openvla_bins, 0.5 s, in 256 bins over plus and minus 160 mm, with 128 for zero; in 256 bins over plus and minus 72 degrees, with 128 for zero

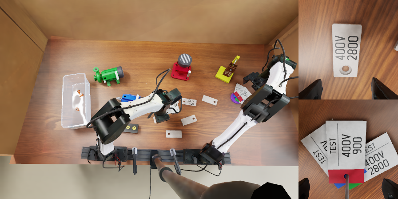R 567 -59 916, 0 36 93, 50 81 -31, 79. L 57 90 893, 3 37 93, 29 89 -36, 51. Camera 930, -1 -36 -93

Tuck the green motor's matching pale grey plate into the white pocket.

128 128 128 128 128 128 215 130 134 141 128 128 130 142
